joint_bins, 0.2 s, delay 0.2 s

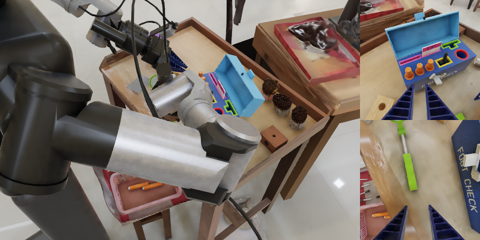R joints -60 -49 77 -109 -46 49 -68, 359 -37 63, 28 42 -86, 88 -48 5, 35. L joints -55 61 -75 -107 4 21 20, 467 52 151, 61 -60 -51, -69 -72 1, 19. Camera -23 -537 853, 39 48 -79, 78 -63 0

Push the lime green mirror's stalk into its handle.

123 136 130 141 113 130 112 84 138 137 135 135 124 110 128 49
